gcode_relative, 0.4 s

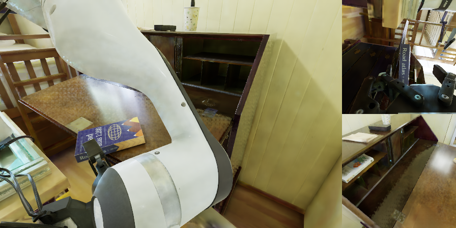R 146 -347 -18, 29 95 -13, -9 16 98, 88. Camera -9 -693 285, 72 50 -47, 57 -82 1

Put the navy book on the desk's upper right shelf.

G91 G1 X0.2 Y-0.6 Z-0.2 A0.4 B-0.6 C-0.7 S88.3
